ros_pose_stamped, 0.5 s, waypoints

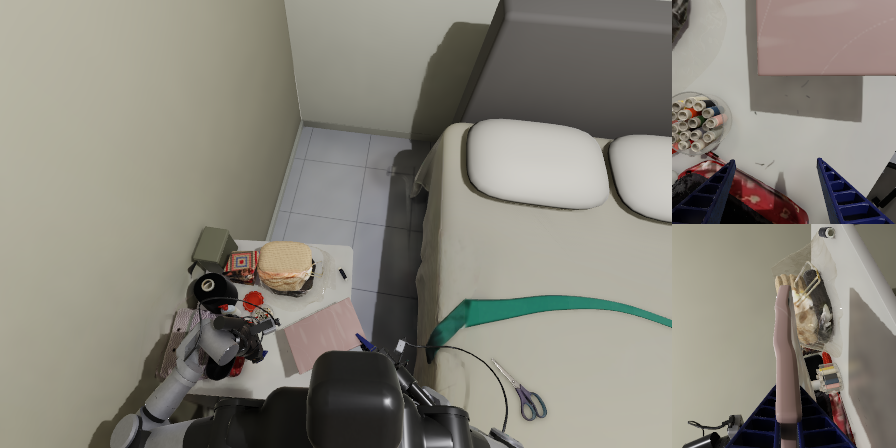R 269 -54 114, 78 63 -4, -15 12 -98, 12. L 240 269 129, 15 -28 -95, -89 -46 0, 69. Camera 72 -5 1328, 46 3 -89, 3 -100 -2
right_pose: {position: {x: 0.2687, y: -0.0539, z: 0.1143}, orientation: {x: -0.617, y: 0.369, z: -0.237, w: 0.653}}
right_gripper: {position: 0.0123}
left_pose: {position: {x: 0.2403, y: 0.2690, z: 0.1287}, orientation: {x: 0.844, y: -0.511, z: 0.141, w: 0.083}}
left_gripper: {position: 0.0692}

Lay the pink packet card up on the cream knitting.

right_pose: {position: {x: 0.2818, y: -0.0389, z: 0.1551}, orientation: {x: -0.584, y: 0.387, z: -0.171, w: 0.693}}
right_gripper: {position: 0.0000}
left_pose: {position: {x: 0.2562, y: 0.3126, z: 0.1557}, orientation: {x: 0.854, y: -0.485, z: 0.161, w: 0.092}}
left_gripper: {position: 0.0683}
